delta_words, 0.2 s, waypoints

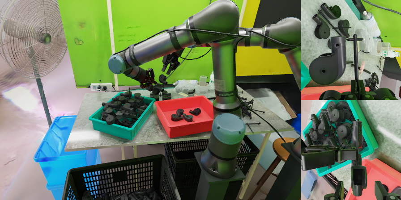R 96 383 1019, -45 81 -38, 62 59 52, 48. L 28 448 1004, 64 57 51, 45 -82 35, 5. Camera 644, 0 50 87, 100 -1 0

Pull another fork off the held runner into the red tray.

R left 16 down 28 near 13 tipaway 0 close 1 L right 0 close 5
